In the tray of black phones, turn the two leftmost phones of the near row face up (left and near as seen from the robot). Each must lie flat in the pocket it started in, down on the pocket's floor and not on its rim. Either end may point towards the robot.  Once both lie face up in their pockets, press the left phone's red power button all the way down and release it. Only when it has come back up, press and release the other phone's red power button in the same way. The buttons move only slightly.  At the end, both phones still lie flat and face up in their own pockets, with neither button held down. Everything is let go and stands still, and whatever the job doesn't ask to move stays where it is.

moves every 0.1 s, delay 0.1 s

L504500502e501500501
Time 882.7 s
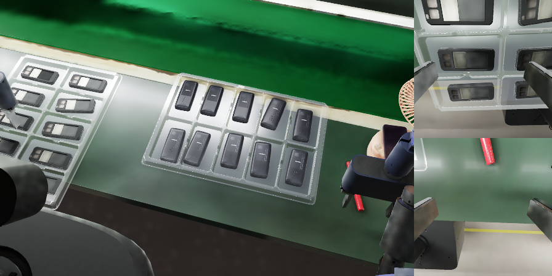C555 R592737365500600502597500476090e586722306 L368737428500600497596499470090e348722377

R501499499 L516500507502500500500e505498504
R502499499 L532501512504499499500e510497505
R501499500 L547503515505498499500e514495508
L561503516506498499500e518493510
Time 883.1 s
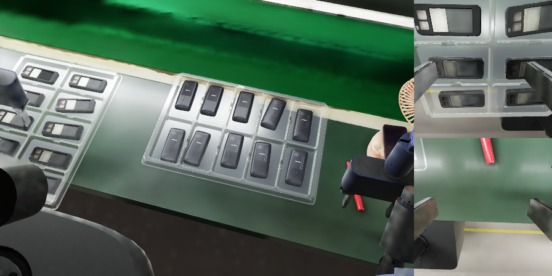C555 R592737365500600502597500476090e586722306 L377738430500600501596500473090e350722377

L572503514507497498500e522492511
L581503511508497496500e524491511
L587503506508497496500e526490511
L592503499508497495500e529488511
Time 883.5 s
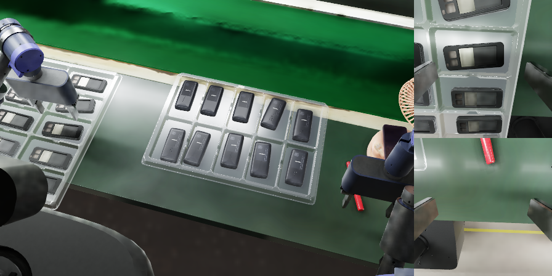C555 R592737365500600502597500476090e586722306 L414740435505599514598498479090e361718381

L592504493508497494500e529487510
L589505487507497494500e528487509
L584506482507498493500e528486508
L576506479506498493500e526487506
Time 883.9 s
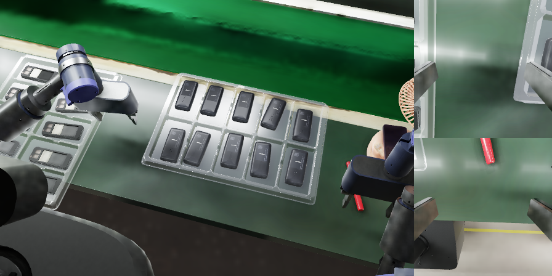C555 R592737365500600502597500476090e586722306 L448742431513596524598491484090e371714384

L566507478505498494500e525487505
L556506480504498495500e522488504
L544506482503499495500e517490503
L531505487502499496500e512493503
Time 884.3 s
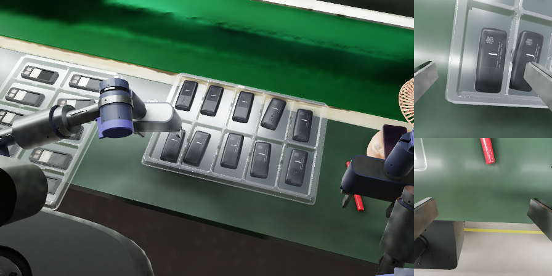C555 R592737365500600502597500476090e586722306 L477745420522592531597481486090e381709386

L516503494e507495502
L506501498e504497502
hold
hold
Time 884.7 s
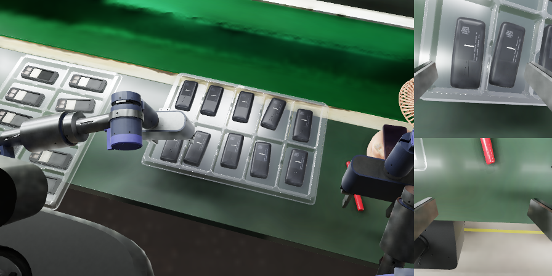C555 R592737365500600502597500476090e586722306 L481746418523592532597480487090e384708386

L500500502
L499500502
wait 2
L497509501
L494518501
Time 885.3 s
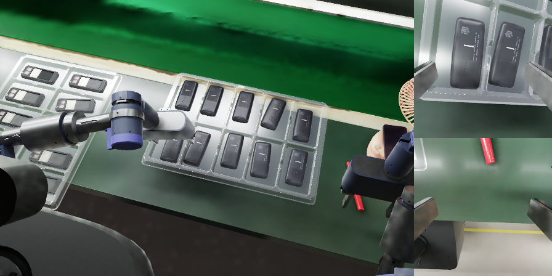C555 R592737365500600502597500476090e586722306 L481746418524592532597480487090e383708386

L493522500
L495523500
L497518500
L498512500
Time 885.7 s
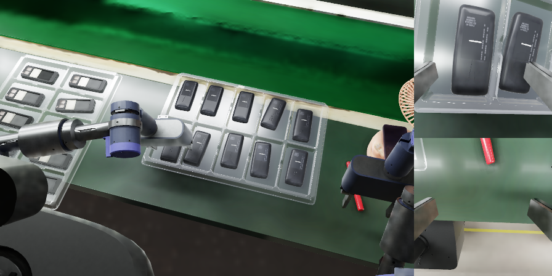C555 R592737365500600502597500476090e586722306 L479755418523592532597480487090e381710384

L510504498
L520499495
L513498494
L503500495
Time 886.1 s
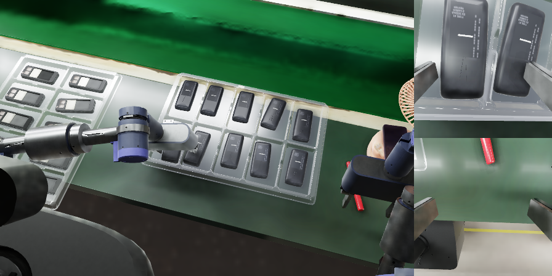C555 R592737365500600502597500476090e586722306 L483757417523592532597481487090e382710384

L500501495e498498505
L499500495e498497506
L491497500
L484495504
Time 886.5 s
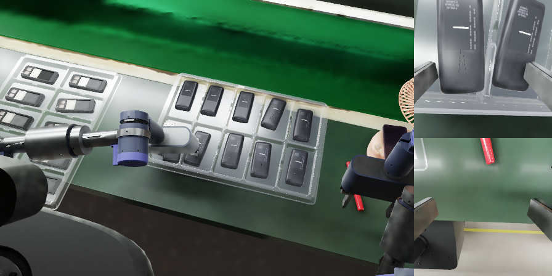C555 R592737365500600502597500476090e586722306 L483756415523592532597480487090e382709385

L488486508
L495478507
L499486514501500502466
L501496522502501505466
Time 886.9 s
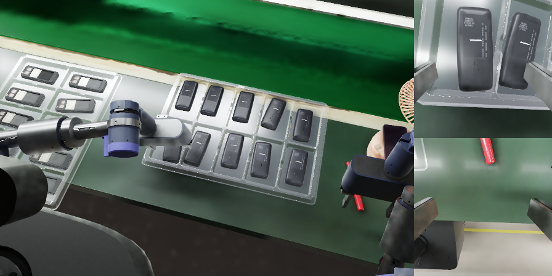C555 R592737365500600502597500476090e586722306 L479751418522592532597481487081e381708387

L501499534503502508483
L502498544503503510495
L502502535503502508500
L502506523502501505500
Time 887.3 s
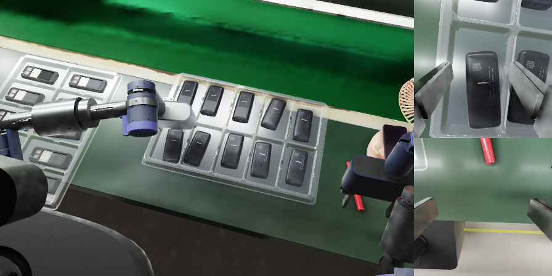C555 R592737365500600502597500476090e586722306 L480750435511592536598494484057e387701393

L501508510
L501507503
L500505500
Le498498504
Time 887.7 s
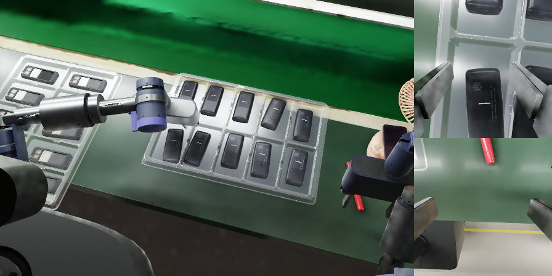C555 R592737365500600502597500476090e586722306 L480753437510593536598496483057e389698394

Le498497504
hold
hold
hold
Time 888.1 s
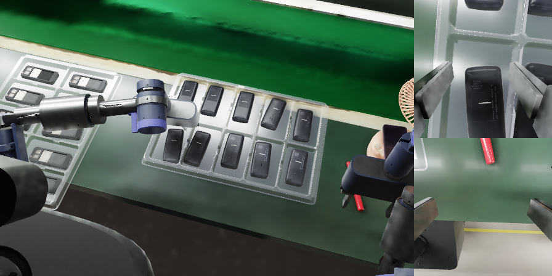C555 R592737365500600502597500476090e586722306 L480754436510593536598497482057e389698395

hold
hold
L500501500
L501503500
L501502500
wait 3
L500507500
L500513500
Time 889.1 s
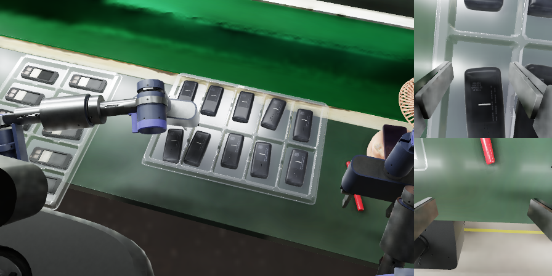C555 R592737365500600502597500476090e586722306 L481755437510593536598496482057e388698394

L500508500
hold
hold
hold
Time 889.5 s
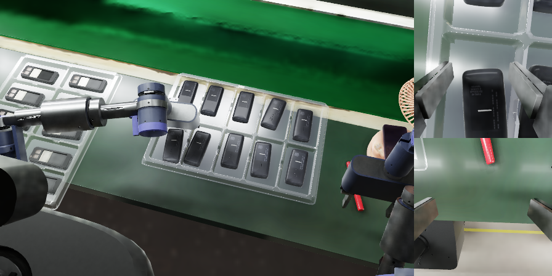C555 R592737365500600502597500476090e586722306 L480757437510593536598496482057e388699394

L500503500
L500505500
L500503500
hold
L500500500500500500483
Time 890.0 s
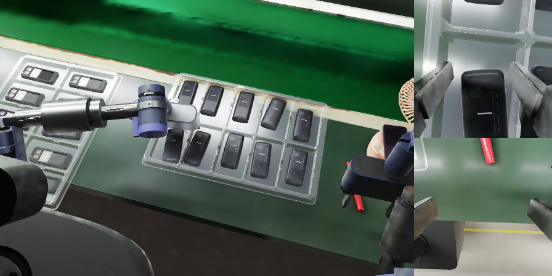C555 R592737365500600502597500476090e586722306 L481758437510593536598496482057e388699394

L500500500500500500483
L500500500500500500491
L500500500500500500491
L500500500500500500491
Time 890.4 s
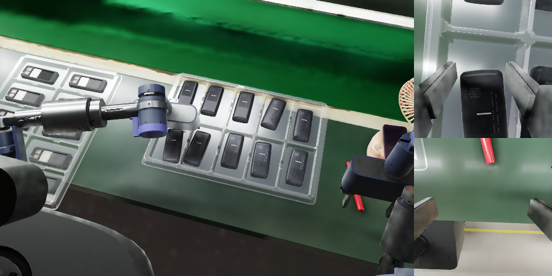C555 R592737365500600502597500476090e586722307 L481758437510593536598496482049e388699394

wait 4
R494494503 L499495502
R488488507 L498490505
R475478515501500501500 L498488504
R465470521501500503500 L499488502
R456475527504501511500 L500482502499501495490
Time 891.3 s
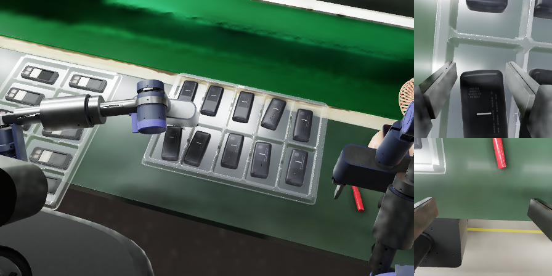C555 R583728370498600503597502475090e580719315 L480755438510593536598497483049e386699395

R451482531508502517500e469494522 L500476503498501491490
R448491533510503524500e464500509 L501477503497501483490
R447497534511504528500 L503480502496502475490
R445500534511504529500 L502482502495503472490
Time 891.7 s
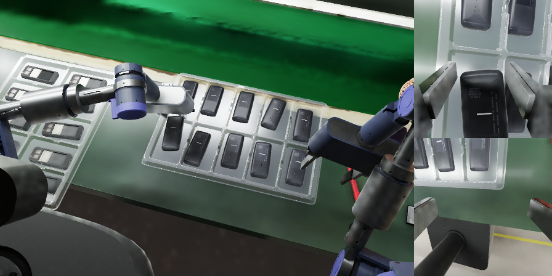C555 R562723384467593518589537474090e565718322 L482744439534588532594471481049e374703396

R445500533511504529500 L502483501495503471490
R444499533511504530500 L502483501494502469490
R445499534511504530500 L502483501494502469490
R445499533511504530500 L502482501494502470490
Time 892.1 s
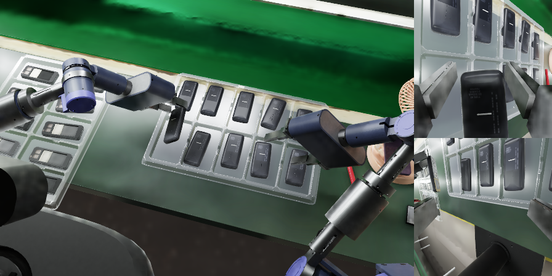C555 R541722398436570533567571478090e547719319 L483737439568570524574435481049e355712391

R445498533511504530500e463501481 L502482500494502470490
R445498533511504530500e468500481 L502481501494502469490
R446498532511503530500 L502481501494502469490
R449499529509503526500 L500483502493502471490
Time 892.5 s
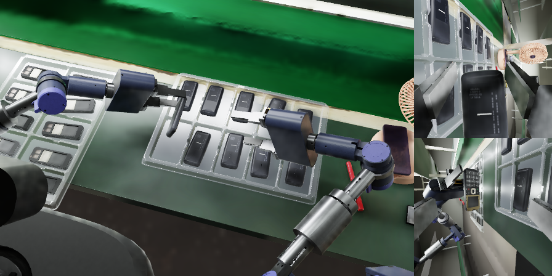C555 R516721415415523547523597493090e530719312 L486726439595527514529406484049e340719380

R452498527507503522500e481496492 L501485502493502474490
R472498515504502512500e498504491 L501489503495500483490
R479501507501500505500 L501492500495500489490
R473500510501500504500 L501492500497501490490
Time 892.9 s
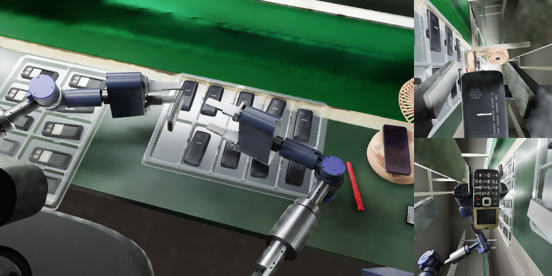C555 R502721422414502551502600499090e523718309 L486722440599502512504401490049e340722375

R476500508 L501496499498501494490
R485500504e507507491
R492500502e511509491
R498502499
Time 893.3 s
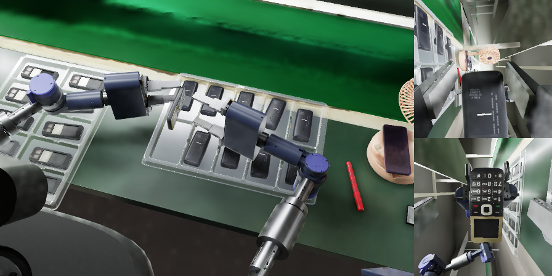C555 R494720425414499551500600500090e522718308 L486721440599498511498400492049e344724372

hold
hold
hold
R496501501500500500475
R491502502500501500474
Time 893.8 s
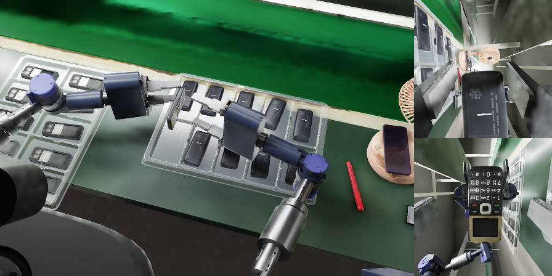C555 R494721425414500551500600500082e523719307 L486721440599498511498400492049e344724372

R485502503500501499491e503505491
R481502503e506507490
R484503502
R487502503
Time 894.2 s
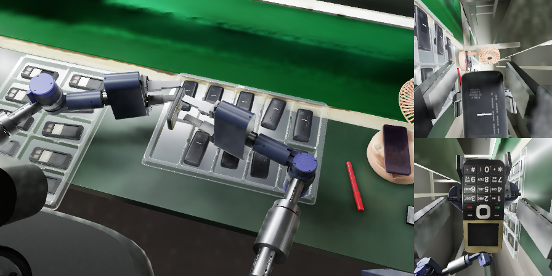C555 R488721426414501551501600500066e524720304 L486721440599498511498400492049e344724372

R491501503e508505495
R493500502e513508494
R496501500500500500473
R499500500500500500473
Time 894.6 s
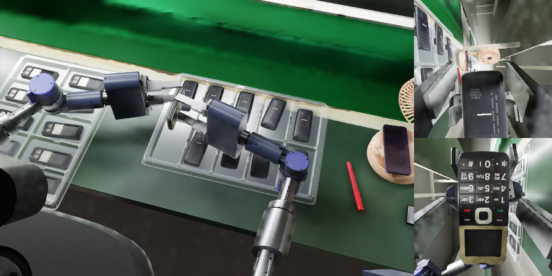C555 R484722427414500552501600500058e526721303 L486721440599498511498400492049e344724372

R500500500500500500490
R500500500500500500492
R500500500500500500492
R500500500500500500491
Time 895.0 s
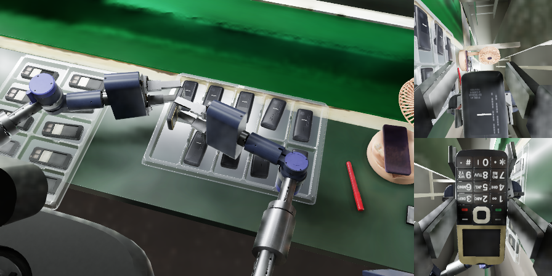C555 R484722427414501551501600500049e526721303 L486721440599498511498400492049e344724372

hold
hold
hold
hold
L500500500500500500516
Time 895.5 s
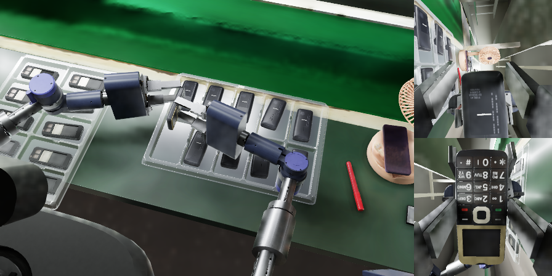C555 R484722427414501551501600500049e526721303 L486721440599498511498400492049e344724372

L500500500500500500516
L500500500500500500506
hold
hold
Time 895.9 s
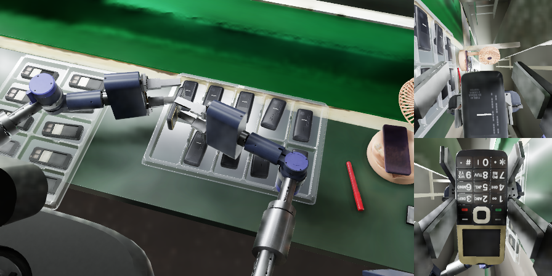C555 R484722427414501551501600500049e526722303 L486721440599497511498400492064e343724371

hold
R501500500 L496500501
R503500499 L493500502
R503502499498500496490 L481500505
R503505500497500492490e520509495 L471500508
R500511500496500482490e527510497 L458501511
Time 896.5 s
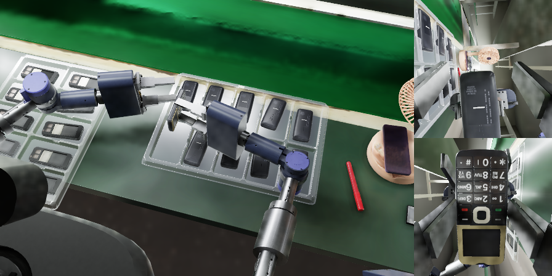C555 R484723427414507551506600497048e529722303 L478721442599497511498400492064e338724371

R498516501494500474490 L449501513
R496516502493500470490 L445501515
R495516503493499469490 L446501514
R495516503493499468490e515492530 L460501511
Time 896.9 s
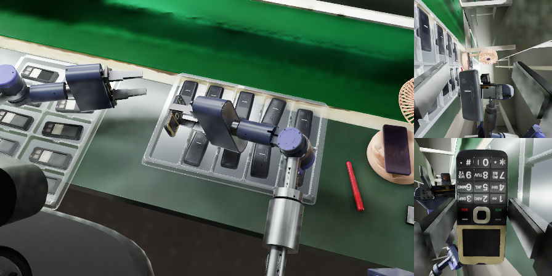C555 R482731427425547547546588485048e536723308 L456721448599497511498400492064e328723369

R496516503493500469490e511488535 L475500507
R496516503493499468490 L489500503
R496515504493499468490 L497501500
R495514504493499468490
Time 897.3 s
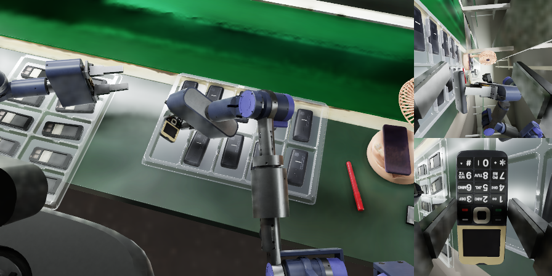C555 R480739428456581539581555477048e536715323 L450721450599497511498400492064e324722368

R496515503492500469490
R494514503493499470490e481463539
R494513503494499472490e478460535
R497513502496499480490
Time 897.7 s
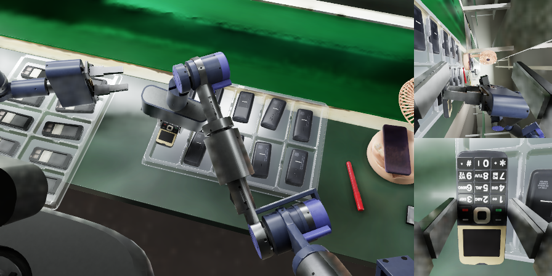C555 R478747428496596528596512474048e529703337 L450721450599497511498400492064e324722368

R497513502497500488490
R499512500498500495490
R499506500
R500504500
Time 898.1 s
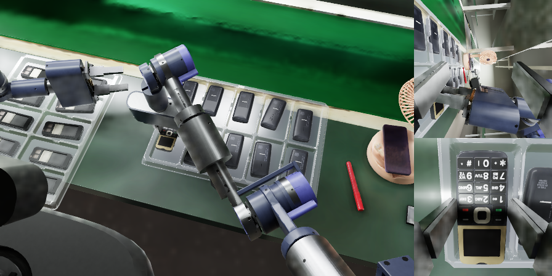C555 R478751428507597525596500474048e523696342 L450721450599497511498400492064e324722368

hold
hold
hold
R503503500
R505506500501500501490
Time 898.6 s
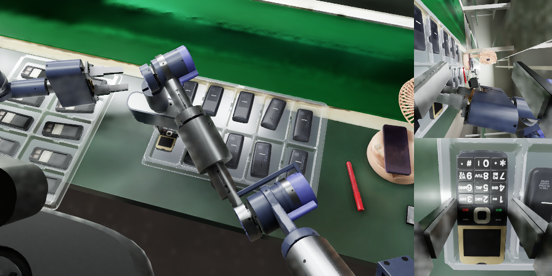C555 R478752428507597525596500474048e524697341 L450721450599497511498400492064e324722368

R505511500
R504514499
R502513499
R501510500
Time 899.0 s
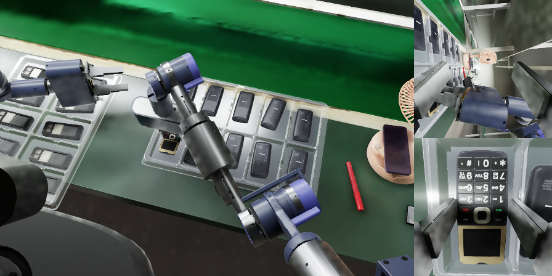C555 R479757429506596526596502474048e526699340 L450721450599497511498400492064e324722368

R500506500e507501502
R500504500e507501503
R501501501500500500514
R500500500500500500509
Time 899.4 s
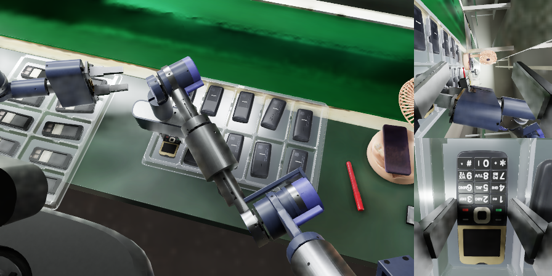C555 R479759428505597526597502474053e527700340 L450721450599497511498400492064e323722368

hold
hold
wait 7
R500496500
R500492500
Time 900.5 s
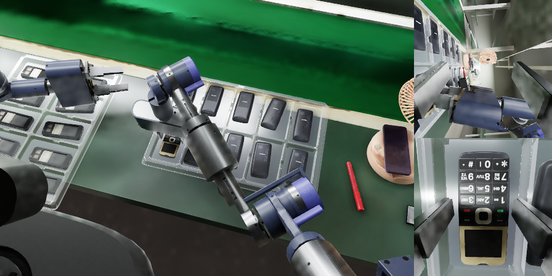C555 R479759428505597526597502474058e527700340 L450721450599497511498400492064e323722368

R503486497501501501500
R507480494502502502500
R517485486505505505533
R526491478507509507533
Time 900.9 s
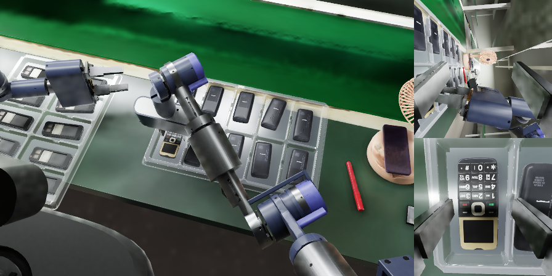C555 R482751425502595530595507471075e532704337 L450721450599497511498400492064e323722368

R528502476507510507516e535536469
R524507478508509508500e533532467
R515513485505505505500
R508516493501502502500
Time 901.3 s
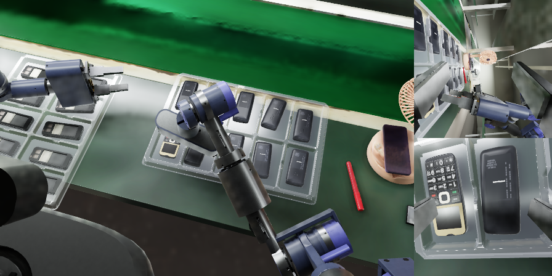C555 R492753417498592539590519461091e542716326 L450721450599497511498400492064e323722368

R503511498
R501508499
R492503502
R485499505
